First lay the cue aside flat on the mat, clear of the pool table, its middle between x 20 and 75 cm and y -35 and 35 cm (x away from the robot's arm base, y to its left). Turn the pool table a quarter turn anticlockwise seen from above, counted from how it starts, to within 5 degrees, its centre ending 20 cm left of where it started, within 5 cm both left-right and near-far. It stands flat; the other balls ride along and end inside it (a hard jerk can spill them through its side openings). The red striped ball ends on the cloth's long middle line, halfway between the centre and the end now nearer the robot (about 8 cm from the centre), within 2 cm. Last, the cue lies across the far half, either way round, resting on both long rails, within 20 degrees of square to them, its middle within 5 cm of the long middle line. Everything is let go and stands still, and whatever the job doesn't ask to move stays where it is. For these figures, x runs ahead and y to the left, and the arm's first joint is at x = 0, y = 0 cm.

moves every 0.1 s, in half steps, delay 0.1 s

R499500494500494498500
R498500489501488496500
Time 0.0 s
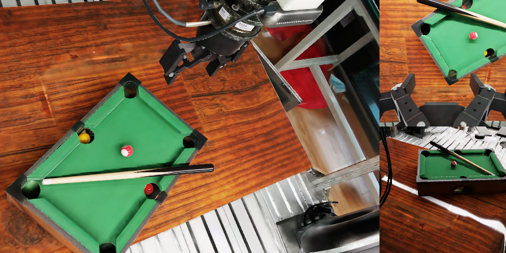C557 R553630341500600496590502543087

R495508473501470496485
R492514458501454496485
R486530434499430496468
R482542415499412496468
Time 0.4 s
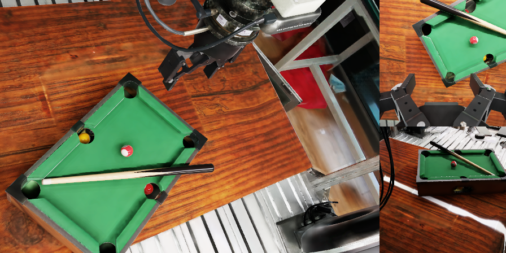C557 R552631339501600497585501552082

R478562400497396495465
R476576392497386495470
R475588387497380495475
R476594383497376495481
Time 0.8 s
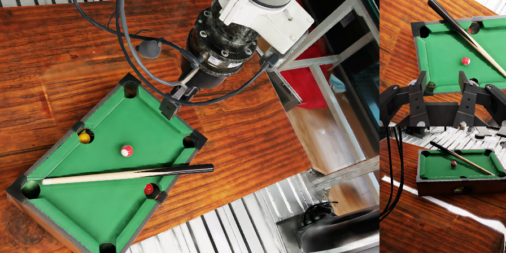C557 R550638328504600497557500582050

R476598390499382496490
R478598394499388496494
R480590411499406496500
R484580426499422496500
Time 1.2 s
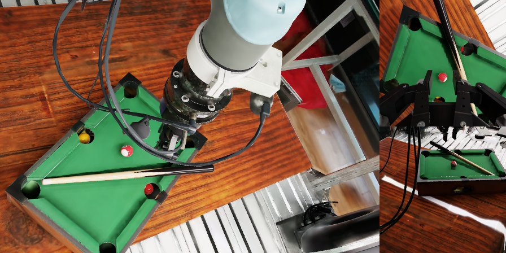C557 R547650315507600500511499599036

R488562447498446498500
R493546464498464498500
R496528479500480500500
R496516487500488500500
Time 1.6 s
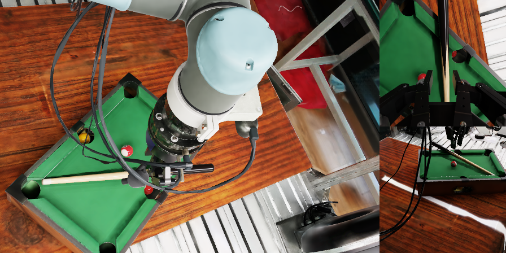C557 R546658308508600501485500599036

R498508491
R499504496
R499502496
hold
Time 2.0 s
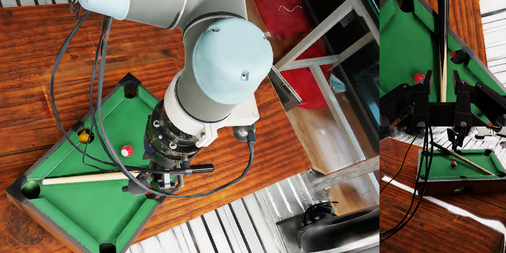C557 R546659307508600502481500598036

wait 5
R500506500
R500512500
R500530500
R500548500
R500558500
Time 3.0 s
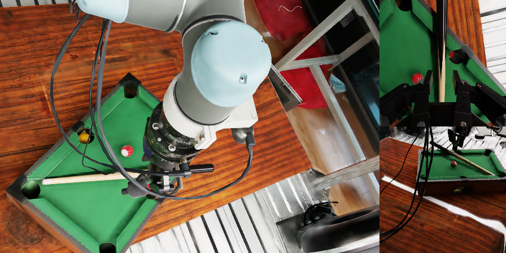C557 R545661306508600502481500598036

R500564500
R500552502
R500540502
R500526502
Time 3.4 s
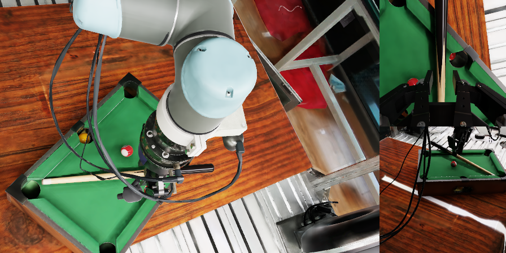C557 R545667306508600502481500598036

R500516502
R500510502
R500506502
R502504502
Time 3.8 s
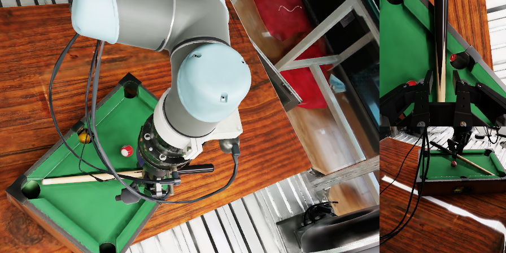C557 R545670306508600502481500598036

hold
hold
hold
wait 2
R500498500500500500464
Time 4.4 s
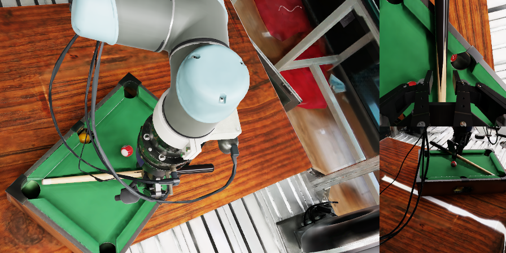C557 R545670306508600502481500598036

R500498500500500500464
R500498500500502500464
hold
R500490500500500502475
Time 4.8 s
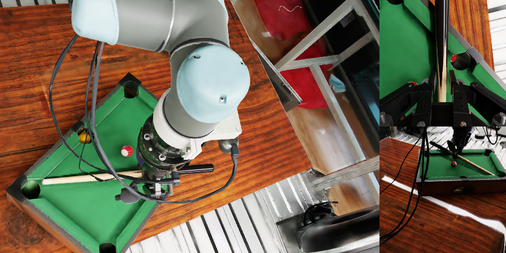C557 R545670306508600502481500598020

R500480500500500502485
R498458498498500508485
R498440498496500509485
R498436498496500511490
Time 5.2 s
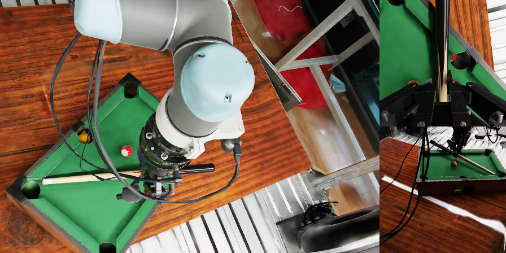C557 R545668306507600502481499598015

R498438500496500509490
R500454500497500507490
R500470500
R500482500
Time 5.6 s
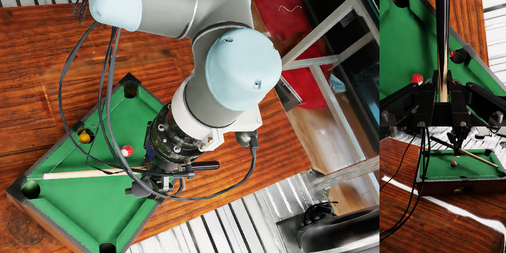C557 R545662306503600501482500598015

R500488500
R500492498
R500494498
hold
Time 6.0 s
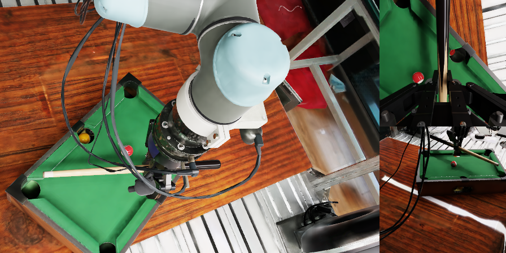C557 R545660306502600500482500598015

hold
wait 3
R492502509502496500490
R484502517502492500490
R461502545502480500490
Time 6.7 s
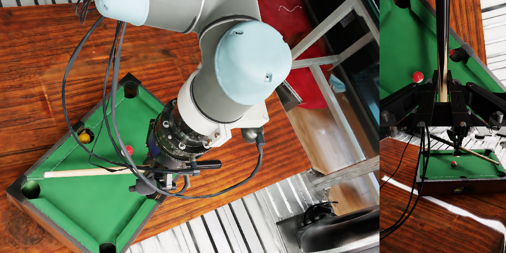C557 R545660306502600500481500598015

R440504570502472500490
R411502605500456500490
R387502631500444500490
R367506654500434500490
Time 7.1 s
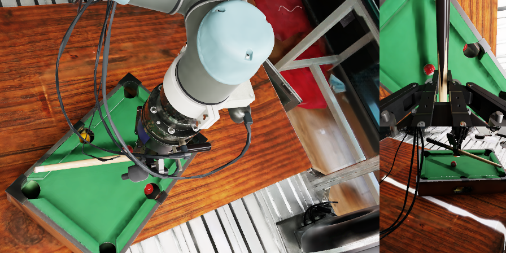C557 R539660314501600501470500595015

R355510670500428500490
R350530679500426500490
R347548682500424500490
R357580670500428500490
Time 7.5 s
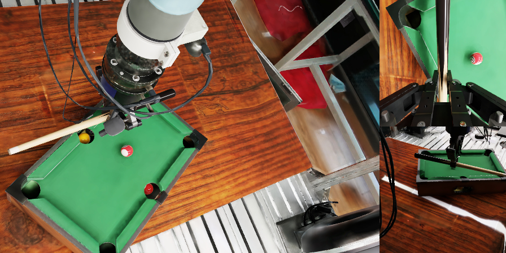C557 R522660333501600501444500583015

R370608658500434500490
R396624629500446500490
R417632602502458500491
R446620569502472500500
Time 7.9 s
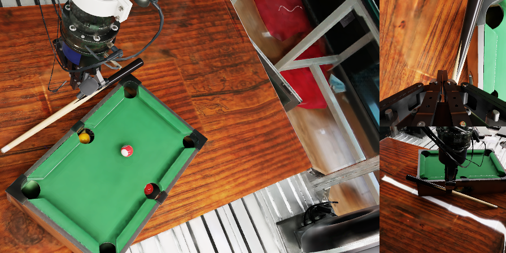C557 R506672352501600501423500564002

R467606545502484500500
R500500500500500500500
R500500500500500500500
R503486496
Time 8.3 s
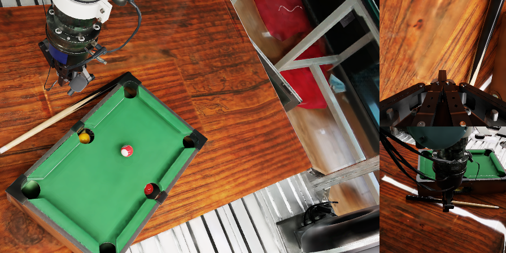C557 R501682357501600501418500558000

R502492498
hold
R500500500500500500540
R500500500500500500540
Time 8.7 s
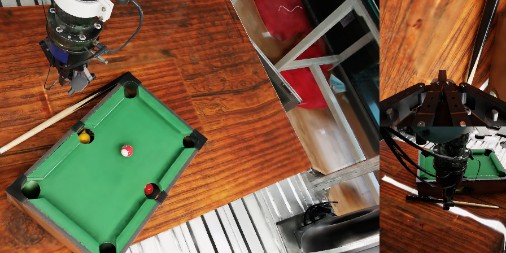C557 R502681357501600501419500558000

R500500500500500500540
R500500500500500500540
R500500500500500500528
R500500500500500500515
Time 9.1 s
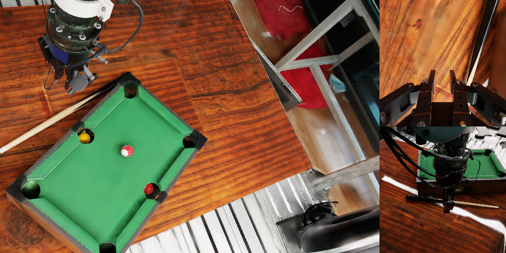C557 R502680357501600501419500558032

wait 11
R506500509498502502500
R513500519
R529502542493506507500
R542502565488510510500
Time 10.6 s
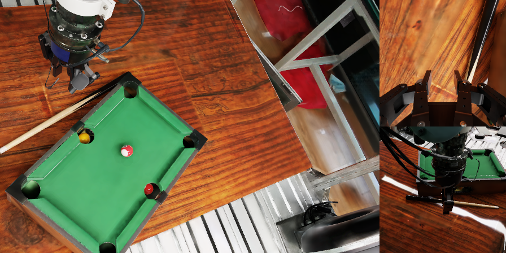C557 R502680358500600501419500558040

R565502596481514515500
R581502619476518520500
R598502617473520521500
R608502606475520522500
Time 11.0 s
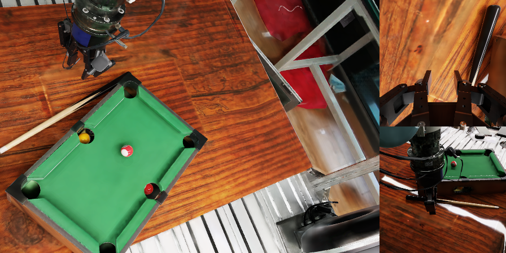C557 R509680368494600494422499562040

R618502563481516517500
R625502526483512513500
R620502490490508508500
R612504469493504505500
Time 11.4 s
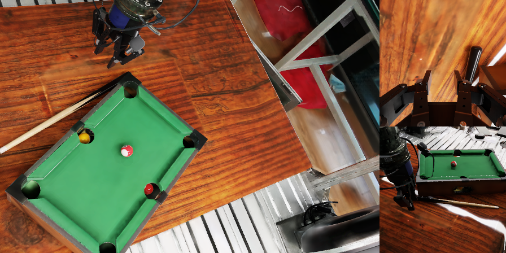C557 R523680377486598486427499568040

R586506464
R563512469
R539522479
R521530488
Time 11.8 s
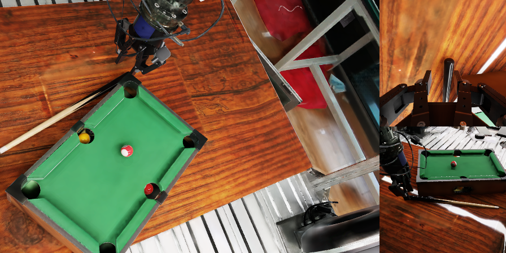C557 R534681373484597484427500569040

R512536492
R505538497
R502536500
R500530502
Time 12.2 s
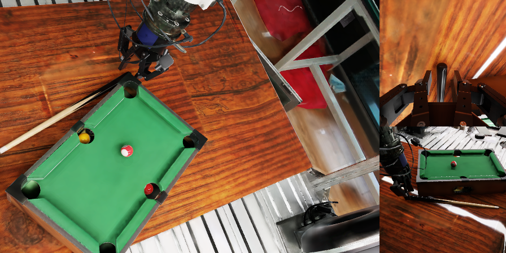C557 R537684371484597483427500569040

R500522502
R500514502
R500510502
R500506502
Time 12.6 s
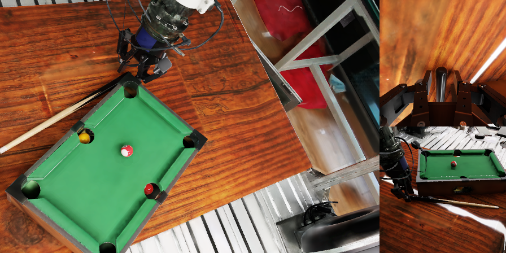C557 R537686371484597483427500569040

R500506502
R498504502
hold
hold
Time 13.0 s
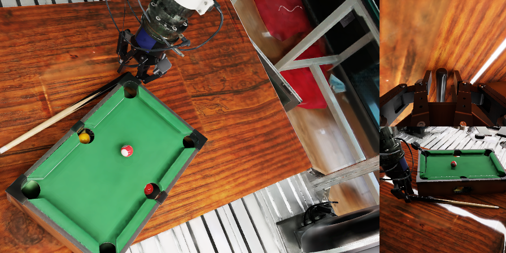C557 R537687372484597483427500569040

hold
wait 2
R500498500500500500460
R500498500500500500460
R500500500500500500460
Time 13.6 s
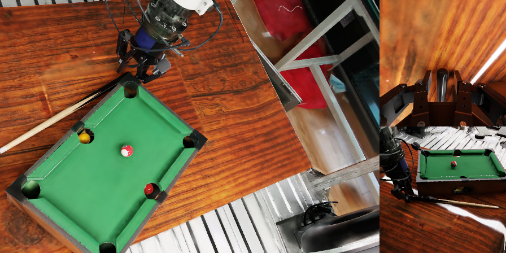C557 R536687372484597484427500569040

hold
R500496500500500500471
R500492502500500500481
R497482504500500500481
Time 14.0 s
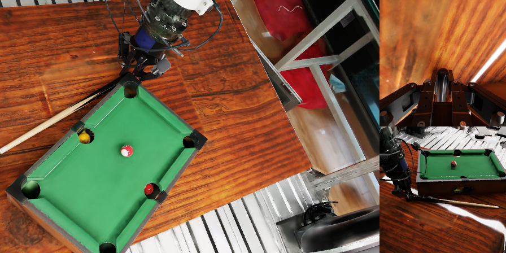C557 R536687372484597484427500569019

R495474503500500500481
R493466503
R491462504
R493466505
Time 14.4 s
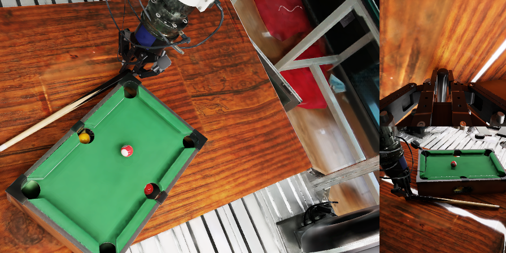C557 R536685372484597484427499569019

R493472503
R496480501
R498486500
R500492500
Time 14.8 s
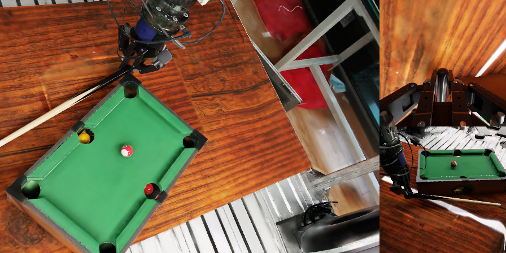C557 R535682373484597484427499569019

R500494498
R500496498
hold
hold
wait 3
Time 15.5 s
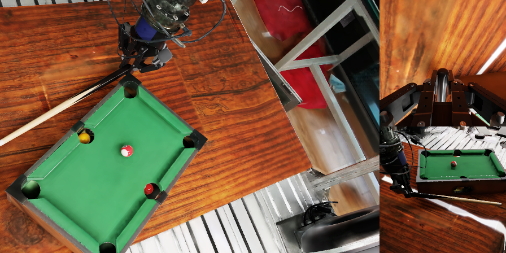C557 R535681373484597484427500569019

hold
R497502507
R491502513500496500490
R476502528500490500490
R461502543500486500490
R445502563500478500490
R432502577500474500490
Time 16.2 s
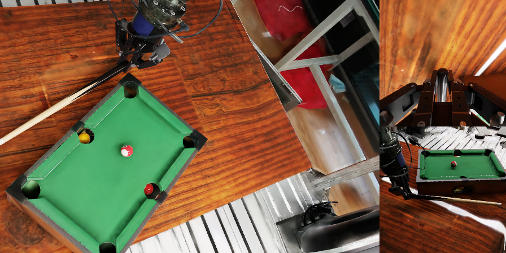C557 R532680375485597483425500566019

R432508577500474500490
R435512575502476500490
R450522558502480500490
R463528544502486500490
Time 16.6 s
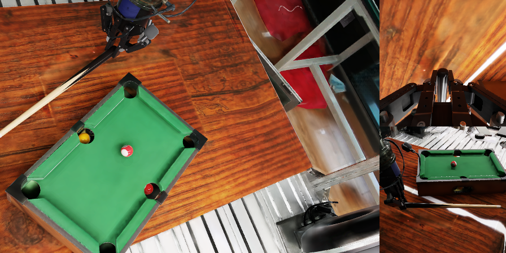C557 R524681384487597481419500558019

R478534528500492500490
R487534516
R494530509
R497524506
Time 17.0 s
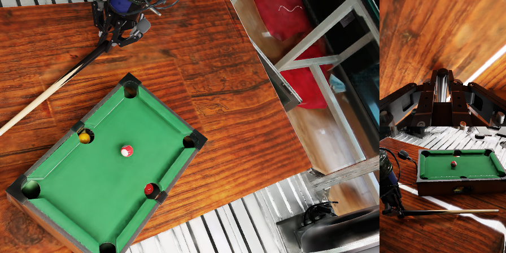C557 R521684388488597481416500555019

R499518504
R500512502
R500508502
R500506502
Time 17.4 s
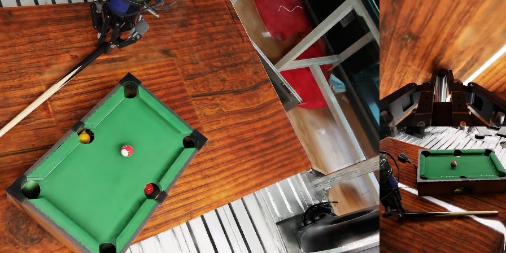C557 R521686388488597481416500554019

R500506502
R500504502
hold
hold
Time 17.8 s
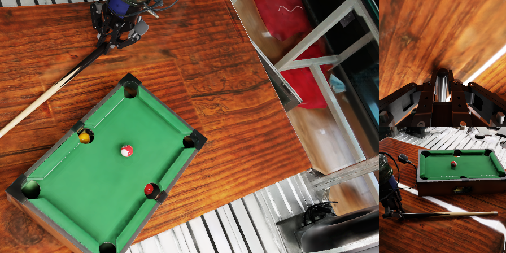C557 R521686388488597481416500554019

hold
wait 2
R500500500500498500517
R500500500502498500517
R500488500502498500517
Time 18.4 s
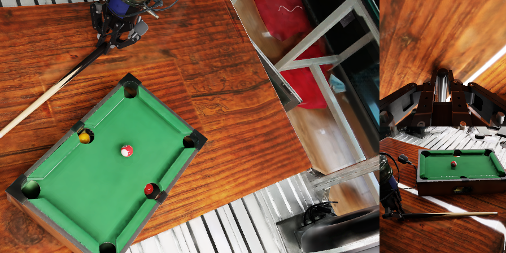C557 R521687388488597481416500554019

R500476500502500498517
R502440488502500498514
R505408476503500496500
R511384441505500495500
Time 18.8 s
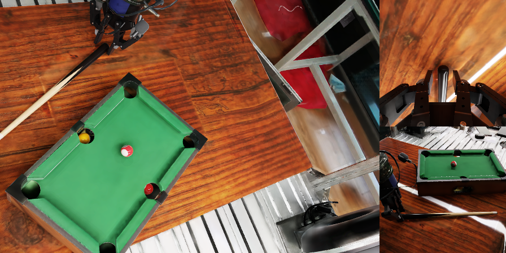C557 R521684388488598482416499554036

R519368412507502495500
R528384367509502494506
R534406331509502494506
R542438302509502494510
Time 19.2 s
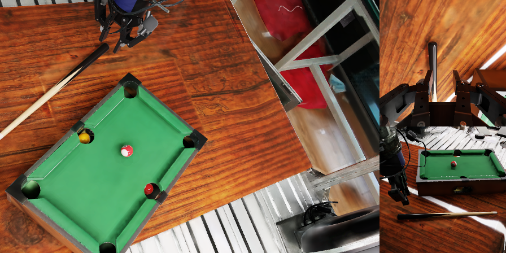C557 R523670378490598485416500554036

R546464281509502494510
R548482269509502494509
R550494263511502494507
R552500262512502492506
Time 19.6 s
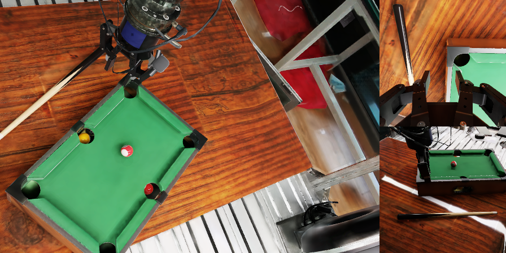C557 R528664353493599489416500555046

R552504260512502492505
R552504260512502492500
R552504260510502492500
R552504263509502494500
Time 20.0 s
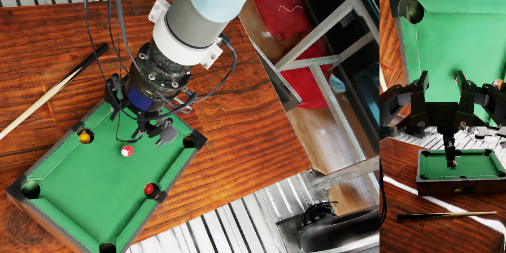C557 R534663324496600494417500555051

R551504267509502494500
R546506291509502494500
R542506315509502496500
R531506357507500495500
